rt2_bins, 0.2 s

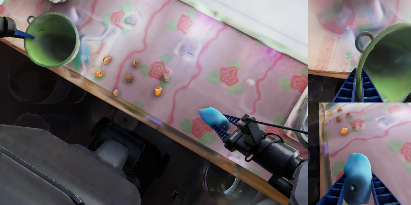R 326 -274 82, 14 75 -64, 95 -29 -14, 42. L 244 490 90, 30 -24 -92, 40 -85 35, 10. Camera 231 -102 704, 6 9 -99, 51 -86 -5

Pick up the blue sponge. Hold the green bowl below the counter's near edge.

0 132 166 134 128 129 131 255 90 110 127 128 129 133 255
